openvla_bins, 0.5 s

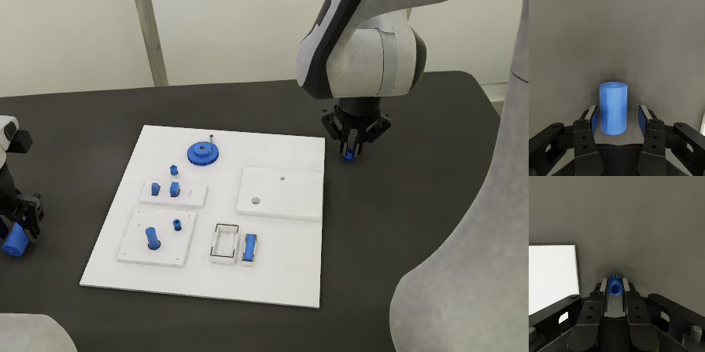R 169 -58 958, 0 68 74, 99 9 -8, 14. L -412 91 813, 2 69 73, 99 6 -8, 46. Camera 702, 0 -67 -74

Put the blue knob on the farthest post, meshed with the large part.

106 99 99 129 128 128 1 128 128 127 128 128 128 137
